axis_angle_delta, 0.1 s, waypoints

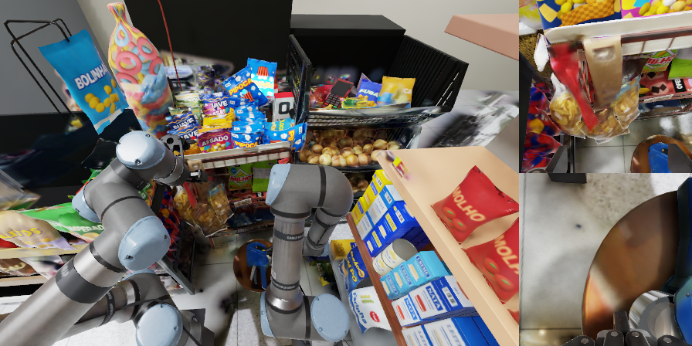R 317 -152 293, -18 6 -98, -2 100 6, 1. L 372 178 878, 48 0 -88, 0 -100 0, 88. Camera -93 -39 1404, 68 -4 -73, -6 -100 -1

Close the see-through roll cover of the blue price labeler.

right position: 1.2 1.7 0.0; rotation: 0.02 -0.80 0.60 0.6; gripper: 0.0
